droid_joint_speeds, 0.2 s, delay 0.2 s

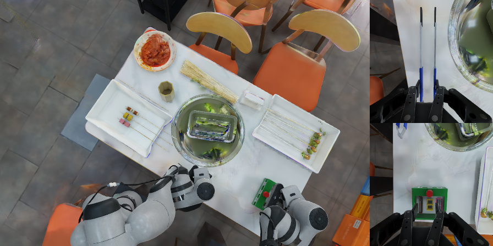R joints 8 -18 -13 -148 0 130 -98, 412 -296 212, 0 9 -100, 100 6 0, 44. L joints -3 -1 -41 -158 -5 157 -123, 287 16 69, -1 0 -100, 99 -11 -1, 36. Camera 352 144 1475, 12 8 -99, 52 -85 0

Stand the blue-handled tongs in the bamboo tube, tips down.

[0.00, 0.00, 0.00, 0.00, 0.00, 0.00, 0.00, 0.51, -0.06, -0.47, 0.24, -0.15, -1.11, -0.08, 1.08, 0.61]
